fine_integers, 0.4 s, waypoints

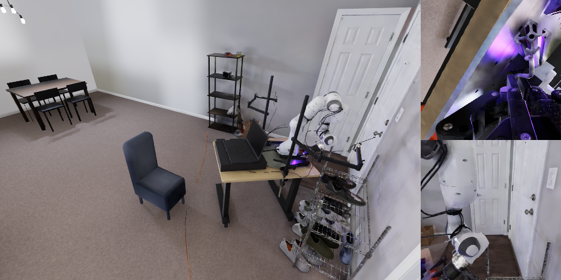R 75 -69 42, -85 8 -52, -48 -52 71, 6. Camera -1028 -1585 1211, 9 85 -52, 99 -11 0
7499,-6931,4194,20890,-12272,-12383,594

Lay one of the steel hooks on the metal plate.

7758,-7201,3525,20925,-12221,-11966,5
